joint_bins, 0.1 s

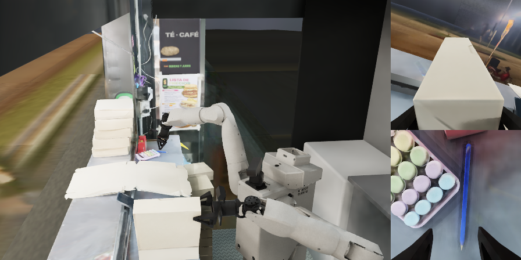R joints 3 -160 72 86 -129 -46 47, 199 -834 49, 19 -17 -97, -65 -76 1, 48. L joints -39 108 71 -115 136 13 -24, 592 220 258, 89 -45 0, -43 -84 34, 71. Torso joints -590. Base. Head -52 9. Camera 1193 1172 980, -50 -79 -34, -85 53 0

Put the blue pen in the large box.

132 130 131 127 124 128 129 99 128 128 128 128 128 128 128 204 128 128 128 128 128 128
